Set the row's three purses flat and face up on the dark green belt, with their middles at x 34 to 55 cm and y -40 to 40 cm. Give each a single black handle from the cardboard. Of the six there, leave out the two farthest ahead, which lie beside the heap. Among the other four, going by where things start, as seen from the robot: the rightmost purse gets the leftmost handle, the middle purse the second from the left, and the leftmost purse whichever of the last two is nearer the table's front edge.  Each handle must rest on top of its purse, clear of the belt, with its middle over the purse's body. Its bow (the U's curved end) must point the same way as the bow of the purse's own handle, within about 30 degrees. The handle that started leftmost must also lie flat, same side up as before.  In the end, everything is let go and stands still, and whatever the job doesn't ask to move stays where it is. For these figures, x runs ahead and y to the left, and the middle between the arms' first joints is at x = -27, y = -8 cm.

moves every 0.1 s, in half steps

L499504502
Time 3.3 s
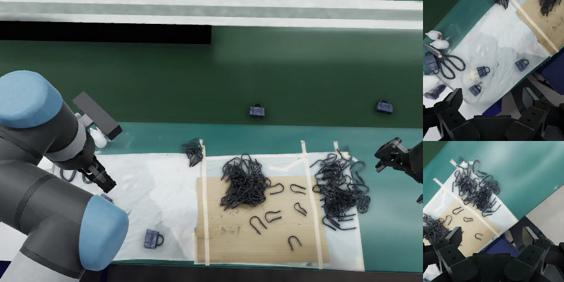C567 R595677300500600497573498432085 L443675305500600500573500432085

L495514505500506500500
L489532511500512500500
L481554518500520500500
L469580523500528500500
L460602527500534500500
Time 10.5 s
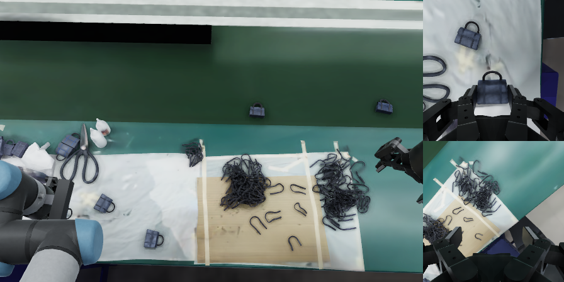C567 R595677300500600497573498432085 L407728294500600501491501400042

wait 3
L505500512
L518492542498496499490
L538480591498490499490
L568468650498486499490
L606464708498480499490
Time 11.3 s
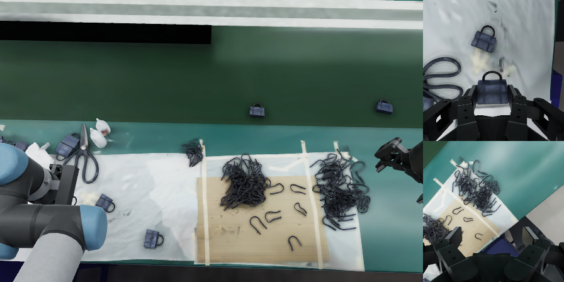C567 R595677300500600497573498432085 L410725304500600501495501400042

L594472676498482499490
L630476711500480500490
L673486736500476500490
L647494692500480500490
L695506717498476499490
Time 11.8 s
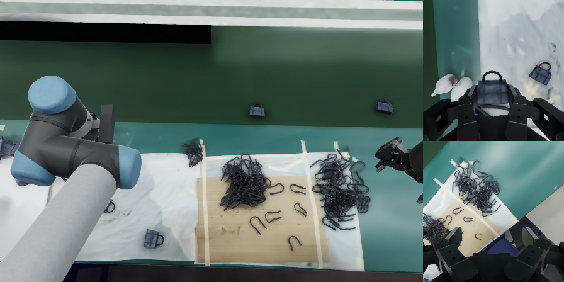C567 R595677300500600497573498432085 L430721337500600501506501400042

L653510657498482499490
L702526680498478499490
L660524631498484499490
L714542654498480499490
L669536613498484499490
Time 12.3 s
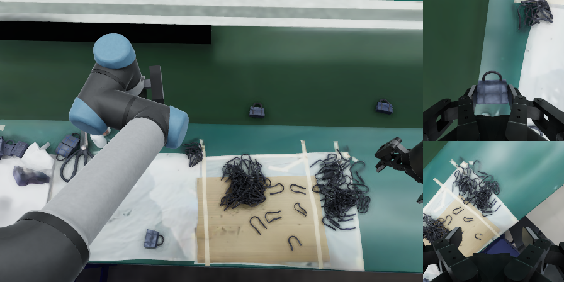C567 R595677300500600497573498432085 L456724362500600501516501401042

L721554627498480499490
L672546591500484500490
L714562598499482502490
L740576593499480502490
L697564569498484501490
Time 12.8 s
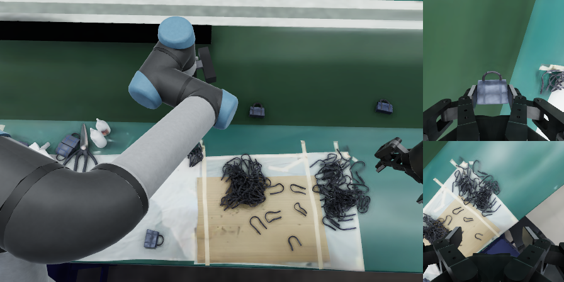C567 R595677300500600497573498432085 L486731378500600501525501403042

L703572560498484499490
L683568545498486499490
L651560530498488499490
L607544518498492499490
L566530507
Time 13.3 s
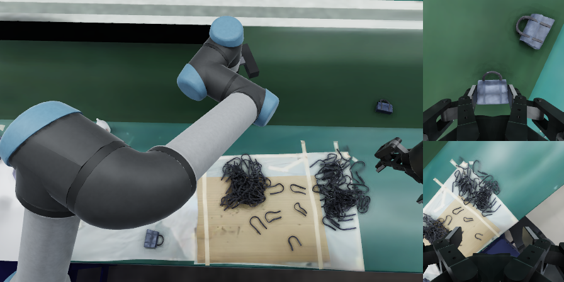C567 R595677300500600497573498432085 L510739385500600501532501405042

L537520502
L519512499
L511508497
L505506495
L501504496
